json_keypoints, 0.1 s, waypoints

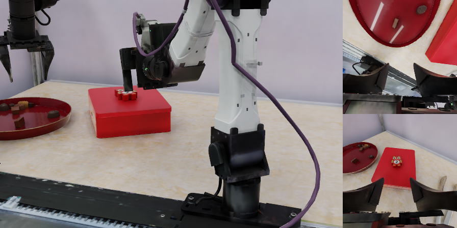R 346 5 145, 75 63 -20, 64 -77 1, 80. L 245 267 167, 17 16 -97, 65 -76 -1, 75. Camera -683 -397 435, 90 28 -32, 30 -95 0
{"right": {"points": [256.5, -70.4, 169.8, 314.2, 43.5, 145.1, 378.8, -33.2, 145.8]}, "left": {"points": [224.6, 247.9, 283.7, 275.7, 230.8, 166.3, 213.9, 303.4, 167.6]}}

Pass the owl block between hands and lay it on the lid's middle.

{"done": true}
